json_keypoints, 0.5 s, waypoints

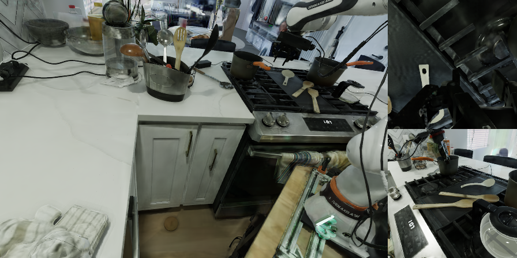R 487 -468 163, 14 -25 -96, 97 22 8, 42. Camera 221 625 449, 43 -65 -63, -75 -64 15
{"arm": {"points": [471.0, -438.1, 277.7, 457.1, -475.3, 160.3, 517.3, -461.4, 165.1]}}

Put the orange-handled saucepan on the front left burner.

{"arm": {"points": [535.0, -439.2, 309.5, 519.6, -447.4, 186.8, 580.2, -435.3, 194.1]}}
